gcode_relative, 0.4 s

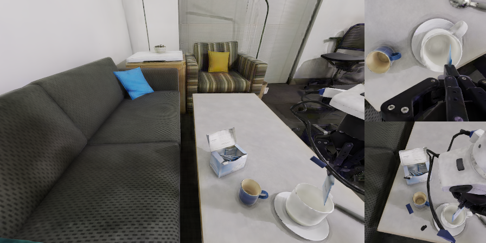R 450 68 209, 0 -1 -100, -71 -70 0, 1. Camera 282 464 511, 83 -13 -55, -17 -99 -2

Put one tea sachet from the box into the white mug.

G91 G1 X10.6 Y4.3 Z-7.3 A0.0 B0.0 C0.0 S0.1
